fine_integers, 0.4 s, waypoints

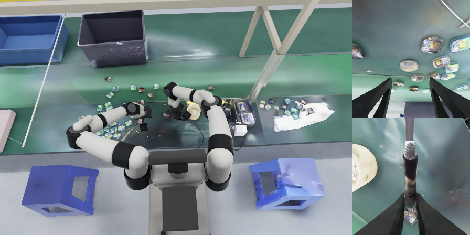R 395 -18 80, -14 -16 -98, -75 66 0, 17. L 423 188 98, 36 4 -93, -10 100 0, 57. Camera -181 8 1202, 46 -1 -89, -5 -100 -1
39518,-1775,8009,12158,-26815,1326,1655,42306,18789,9763,-1312,27663,285,5711

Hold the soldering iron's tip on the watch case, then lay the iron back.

39754,-1579,7691,12206,-26927,1276,64,42304,18728,9742,-1379,27649,343,5844
